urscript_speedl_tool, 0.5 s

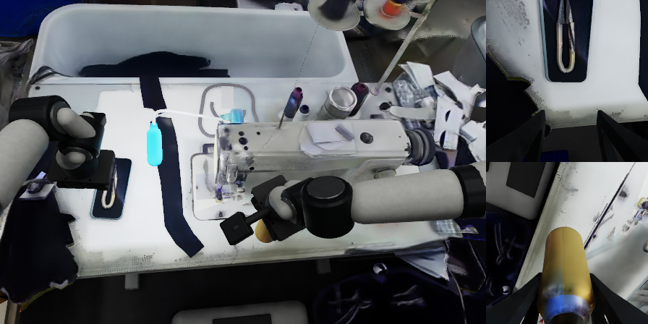R 126 667 194, 0 100 0, -48 0 88, 39. L -222 685 263, 0 100 -1, 100 0 -3, 44. Camera 827, 9 90 43, 99 -10 0

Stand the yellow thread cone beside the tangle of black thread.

speedl(in_tool([0.004, -0.008, 0.117, 0.01, 0.00, 0.00]), a=5) # right
rq_move(255) # right
speedl(in_tool([0.000, 0.000, 0.000, 0.00, 0.00, 0.00]), a=5) # left
rq_move(128) # left
